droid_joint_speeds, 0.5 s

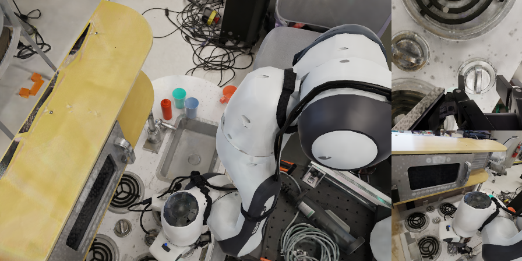R joints -5 53 13 -120 -50 168 -62, 487 141 92, 0 0 -100, -91 -42 0, 45. Camera 397 305 1090, 16 -46 -88, -94 -34 0

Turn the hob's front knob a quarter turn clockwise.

[0.00, 0.00, 0.00, 0.00, 0.00, 0.00, 0.00, 1.00]
